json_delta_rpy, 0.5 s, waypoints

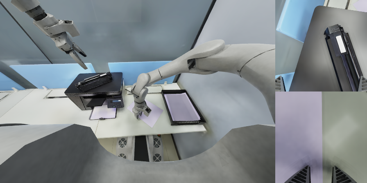R 193 14 22, 0 1 -100, -76 65 0, 35. L 399 387 431, 31 -15 -94, -91 -34 -25, 119. Base. Head 0 47. Camera -114 25 678, 68 0 -73, 0 -100 0

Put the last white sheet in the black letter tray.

{"right": {"position": {"x": 0.1, "y": 0.0, "z": -5.3}, "rotation": {"roll": -0.9, "pitch": 0.0, "yaw": 0.0}, "grip": 0.30}, "left": {"position": {"x": -0.1, "y": 0.4, "z": -0.5}, "rotation": {"roll": 0.0, "pitch": 0.3, "yaw": 0.2}, "grip": 1.00}, "base": {"forward": 0.0, "left": -0.1, "turn_left": 0.0}, "head": {"pan": -0.1, "tilt": -0.2}}
